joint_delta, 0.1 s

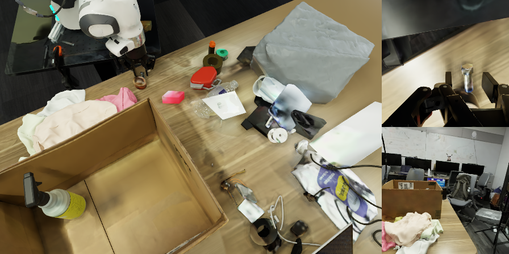R joints 31 27 -3 -152 -64 180 100, 267 231 21, 1 -1 -100, 15 99 -1, 40. Camera 931 320 797, -45 8 -89, 17 99 0

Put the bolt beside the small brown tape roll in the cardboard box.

R518538482527488515512499
